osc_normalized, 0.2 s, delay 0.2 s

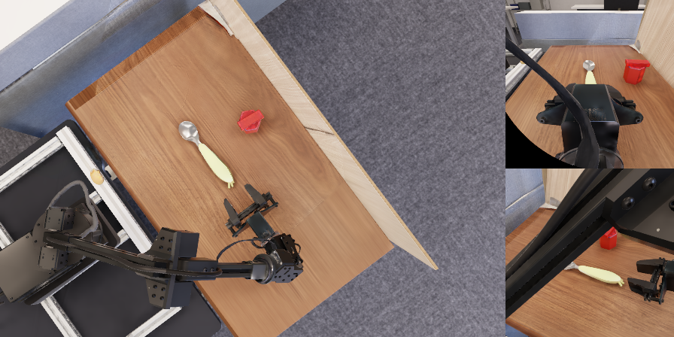R 282 -107 51, -5 97 -25, 100 6 0, 41. Camera 294 -129 1064, 4 5 -100, 84 -55 0

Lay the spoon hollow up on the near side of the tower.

[-0.001, -0.002, 0.000, 0.000, 0.000, 0.000, -0.49]
